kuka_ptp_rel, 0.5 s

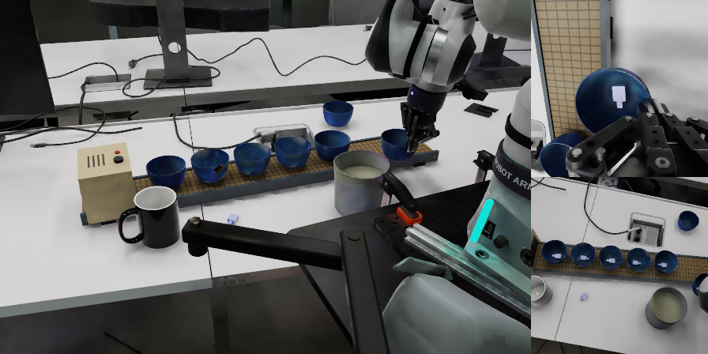R joints -30 38 15 -144 27 192 -131, 429 -136 109, 17 0 -99, -98 5 -17, 4. Camera -384 528 667, 79 -30 -54, -36 -93 0

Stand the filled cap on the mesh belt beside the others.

PTP_REL {A1 11.39, A2 1.94, A3 -6.84, A4 8.62, A5 1.68, A6 -6.61, A7 4.37}
GRIP(0.2)
